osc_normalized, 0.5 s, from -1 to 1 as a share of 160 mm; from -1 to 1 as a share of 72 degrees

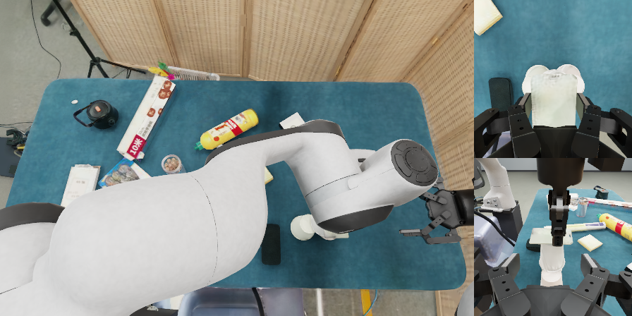R 379 -394 238, -7 90 -42, 100 8 0, 76. L 382 -264 192, -1 0 -100, 6 -100 0, 54. Camera 232 -36 865, 37 3 -93, 8 -100 0

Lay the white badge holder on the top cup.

[-0.002, 0.001, 0.006, 0.000, 0.000, 0.000, -0.79, 0.003, -0.003, -0.005, 0.000, 0.000, 0.000, -0.78]
